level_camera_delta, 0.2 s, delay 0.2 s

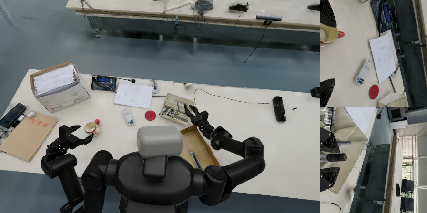R 226 1167 617, -40 29 87, 91 0 42, 26. L -424 1067 402, 37 58 72, 88 4 -48, 92. Camera 1304, 2 88 47, 100 -2 0

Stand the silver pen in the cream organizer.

R514491436486500494501
